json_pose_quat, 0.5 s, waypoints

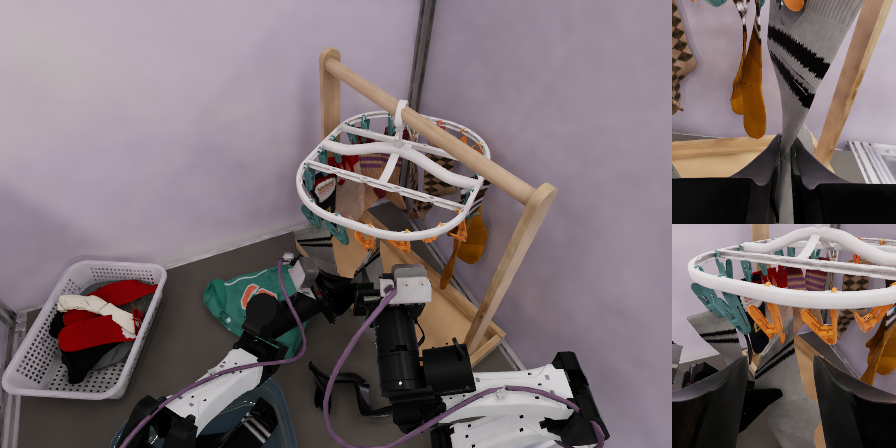R 229 -232 445, 93 -32 17, -32 -95 -3, 50. L 304 -235 305, 4 -95 30, -99 0 15, 4. Camera -121 -16 1013, 62 -24 -74, -38 -93 -1
{"right": {"position": [0.229, -0.232, 0.445], "rotation": [0.114, 0.636, -0.115, 0.755], "gripper": 0.050}, "left": {"position": [0.304, -0.235, 0.305], "rotation": [0.601, 0.457, -0.374, 0.538], "gripper": 0.004}}

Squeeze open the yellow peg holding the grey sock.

{"right": {"position": [0.229, -0.229, 0.440], "rotation": [0.119, 0.638, -0.102, 0.754]}, "left": {"position": [0.296, -0.250, 0.303], "rotation": [0.587, 0.464, -0.359, 0.558], "gripper": 0.000}}
